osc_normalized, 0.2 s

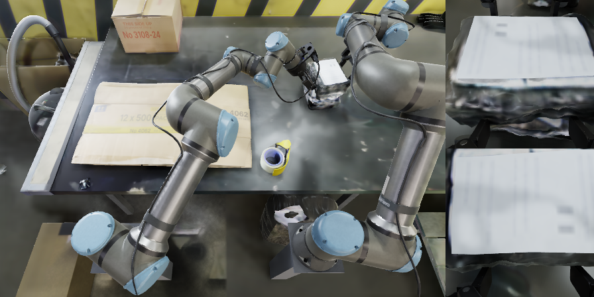R 713 -559 117, -5 27 -96, 98 17 0, 88. L 684 -410 106, 11 -66 -74, -98 -17 1, 88. Camera -167 -27 940, 52 1 -86, 0 -100 -1

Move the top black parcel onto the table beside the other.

[-0.005, 0.068, -0.001, -0.001, 0.000, -0.015, -1.00, 0.004, 0.071, 0.000, -0.003, -0.002, -0.008, -1.00]
